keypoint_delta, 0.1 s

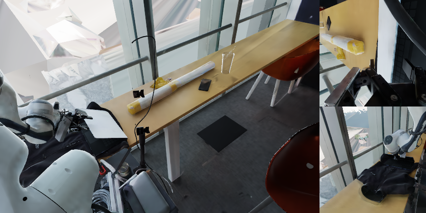R -449 738 745, 62 64 45, -50 77 -39, 58. Camera 863, -5 66 75, 100 7 0

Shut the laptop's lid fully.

R496503501500500497503495504
